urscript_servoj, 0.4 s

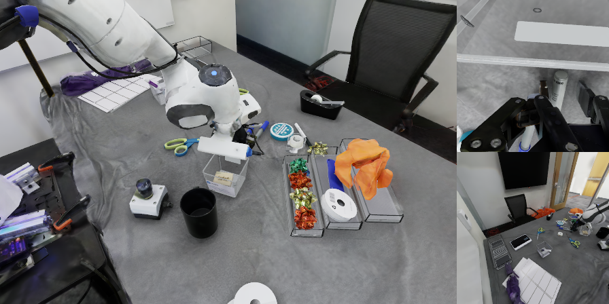R joints -40 48 23 -108 3 165 -65, 650 -176 14, 29 19 -94, -56 83 -1, 37. Camera 265 -721 617, 40 62 -68, 82 -58 -5
servoj([-0.7067, 0.8392, 0.3973, -1.8828, 0.0481, 2.8740, -1.1285])
rq_move(147)

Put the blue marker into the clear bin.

servoj([-0.7026, 0.8261, 0.3918, -1.8926, 0.0452, 2.8638, -1.1257])
rq_move(255)
